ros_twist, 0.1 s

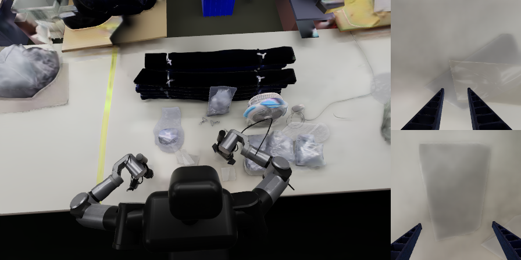R 324 -209 21, 0 0 -100, -73 -68 0, 102. L 255 267 26, 0 0 -100, 52 85 0, 36. Camera 20 -28 1292, 37 -2 -93, -6 -100 -1

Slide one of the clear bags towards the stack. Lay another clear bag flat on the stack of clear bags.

right_twist: {linear: {x: 0.003, y: -0.003, z: -0.016}, angular: {x: 0.00, y: 0.00, z: 0.00}}
right_gripper: {position: 0.103}
left_twist: {linear: {x: 0.003, y: 0.003, z: -0.017}, angular: {x: 0.00, y: 0.00, z: 0.00}}
left_gripper: {position: 0.036}
